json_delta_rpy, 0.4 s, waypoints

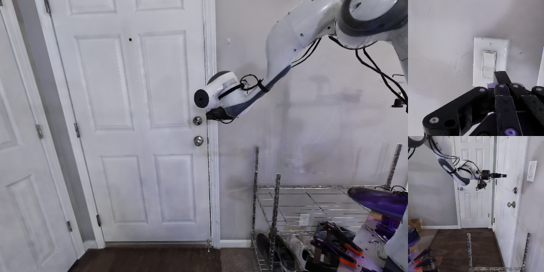R 741 -31 464, 49 -87 -3, 87 50 -2, 0. Camera 55 616 499, 79 -55 -26, -58 -81 -4

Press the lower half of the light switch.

{"arm": {"position": {"x": 21.2, "y": -18.8, "z": -0.6}, "rotation": {"roll": -7.1, "pitch": -11.9, "yaw": -5.5}}}
